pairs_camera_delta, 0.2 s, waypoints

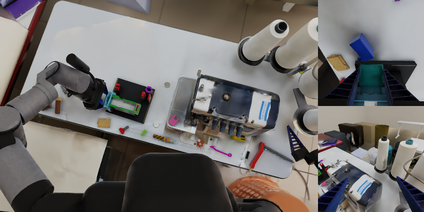R 416 43 775, -36 -83 43, 93 -37 5, 103. L -225 -25 1137, 19 23 96, 30 -94 16, 48. Camera 1159, 0 -18 -98

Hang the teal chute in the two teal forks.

L: position x=+0 y=+1 z=+5 rotation rx=+0.0 ry=+0.0 rz=-0.1 grip=-43
